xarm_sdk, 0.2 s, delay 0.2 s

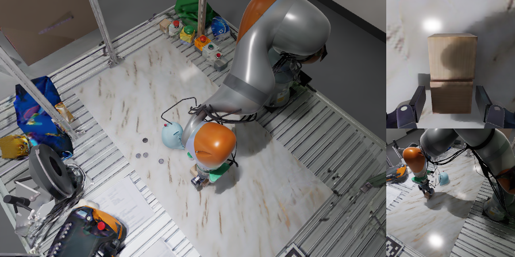R 582 129 40, 0 0 -100, -100 -2 0, 67. Camera 842 320 1121, -31 -33 -89, -76 65 2
arm.set_servo_cartesian([582.0, 128.8, 40.4, -179.8, 0.0, -88.7])
arm.set_gripper_position(655)

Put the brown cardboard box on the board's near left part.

arm.set_servo_cartesian([581.2, 128.0, 34.9, -180.3, -0.2, -88.7])
arm.set_gripper_position(255)
